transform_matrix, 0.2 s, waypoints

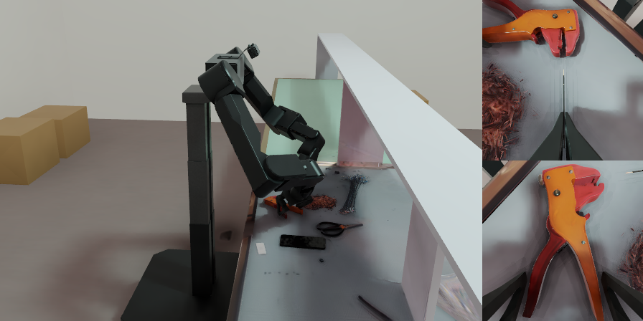R 360 -128 18, -31 38 -87, 77 64 0, 86. L 377 55 33, -38 -44 -82, -74 67 -1, 2. Base. Camera 339 -1732 798, -9 93 -34, 99 10 0
right matrix: -0.562 0.765 -0.314 0.360 0.665 0.643 0.380 -0.128 0.493 0.005 -0.870 0.018; gripper: 0.086
left matrix: -0.552 -0.744 -0.376 0.377 -0.603 0.668 -0.437 0.055 0.577 -0.014 -0.817 0.033; gripper: 0.002
base: 0.000 0.000 0.000

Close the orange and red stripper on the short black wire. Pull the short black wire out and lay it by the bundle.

right matrix: -0.552 0.771 -0.319 0.359 0.661 0.637 0.398 -0.123 0.509 0.009 -0.860 0.021; gripper: 0.088
left matrix: -0.533 -0.757 -0.377 0.373 -0.602 0.653 -0.461 0.044 0.595 -0.018 -0.803 0.030; gripper: 0.000
